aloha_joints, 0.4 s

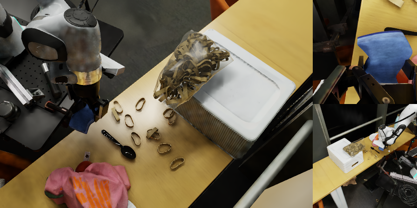R joints -5 10 -5 -142 -33 152 114, 467 -107 121, 1 -27 -96, 100 -7 3, 64. Camera 821 -320 900, -21 40 -89, 87 49 1
[-0.079, 0.172, -0.085, -2.486, -0.570, 2.654, 1.994, 0.72]

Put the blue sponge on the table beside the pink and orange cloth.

[-0.093, 0.328, -0.182, -2.457, -0.656, 2.761, 2.151, 0.26]
